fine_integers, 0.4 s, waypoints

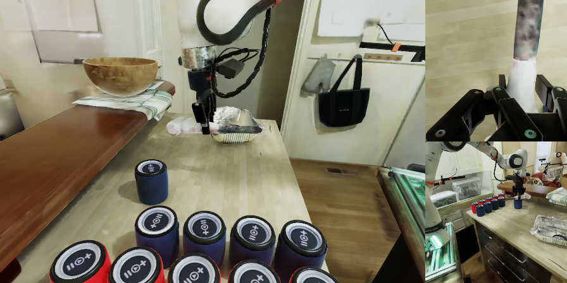R 645 82 176, -15 -3 -99, -18 98 0, 37. Camera 372 624 440, 38 -80 -45, -89 -45 4
64537,8236,17559,2729,-29794,190,3691

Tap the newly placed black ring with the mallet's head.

64967,-402,17245,2896,-31051,51,28
